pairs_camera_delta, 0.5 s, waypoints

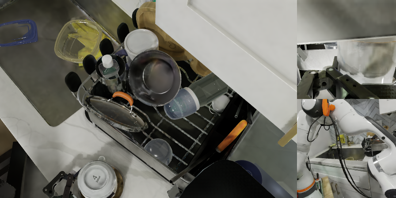R -106 177 717, 69 -64 34, -72 -65 24, 80. Camera 780, 0 -46 -89

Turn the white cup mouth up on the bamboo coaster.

position x=-1 y=-20 z=-31 rotation rx=+35.4 ry=-32.4 rz=+16.9 grip=-40
